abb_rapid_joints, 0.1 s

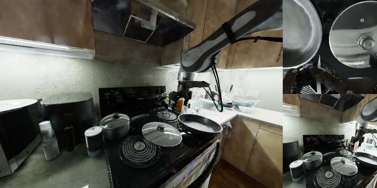R joints 4 -6 -3 -128 0 126 6, 528 9 190, 6 1 -100, 7 100 1, 88. Camera 164 464 377, 89 -42 -20, -42 -91 2
MoveAbsJ [3.8,-5.5,-3.0,-127.7,0.0,126.4,5.7], vmax, fine, tool0;
g_MoveTo 87.6;

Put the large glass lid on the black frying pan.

MoveAbsJ [5.4,-0.5,-1.3,-124.4,1.4,127.3,8.6], vmax, fine, tool0;
